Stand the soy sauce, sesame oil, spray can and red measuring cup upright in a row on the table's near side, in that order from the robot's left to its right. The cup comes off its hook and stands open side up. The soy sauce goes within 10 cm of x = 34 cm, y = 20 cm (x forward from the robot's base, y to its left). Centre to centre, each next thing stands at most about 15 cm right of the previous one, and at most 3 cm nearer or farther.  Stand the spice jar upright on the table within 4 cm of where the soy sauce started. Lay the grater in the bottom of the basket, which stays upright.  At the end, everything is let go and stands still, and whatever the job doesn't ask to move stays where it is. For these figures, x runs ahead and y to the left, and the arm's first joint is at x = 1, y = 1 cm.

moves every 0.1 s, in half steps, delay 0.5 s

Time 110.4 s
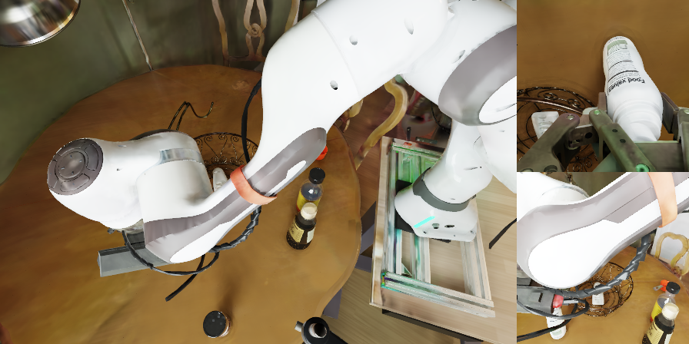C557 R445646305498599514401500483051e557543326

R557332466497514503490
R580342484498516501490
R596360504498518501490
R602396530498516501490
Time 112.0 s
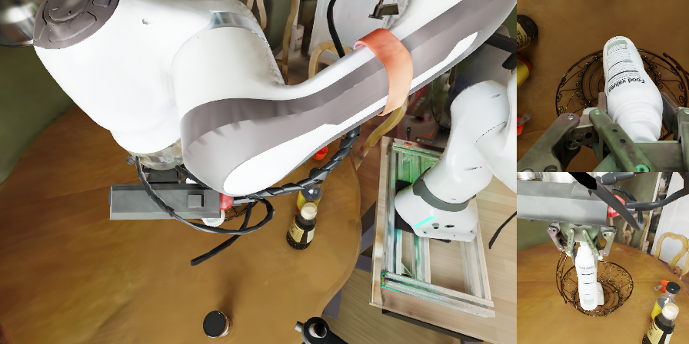C557 R473606313504599516400504502051e586520329

R582494562494504509490
R582496562494502509490
R580498562494502509490
R580500562495500511490
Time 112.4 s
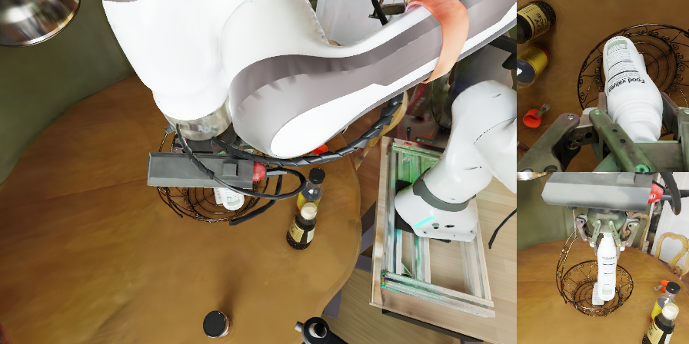C557 R484604323505598517400504507051e597516332

R578504561495500511490
R578506561495500511490
R578508561495500511490
R578510561496500509490
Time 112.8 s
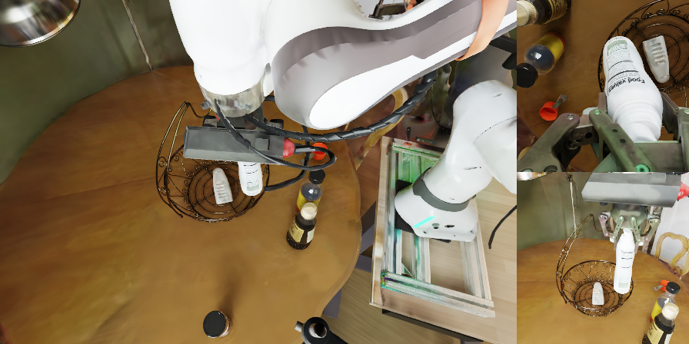C557 R495604332507598516401505513051e608513334

R576516561498500510490
R577520559498502510490
R575526557499502512490
R575532557499500512490
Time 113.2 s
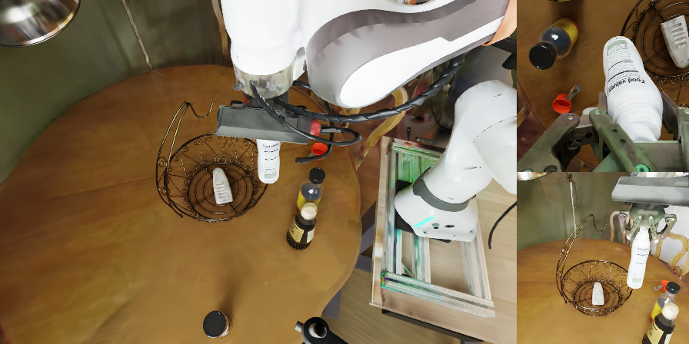C557 R506604342507599515401505516051e619512335

R572540552501500513490
R573546550502500511490
R569556541502502511490
R564564535504502511490
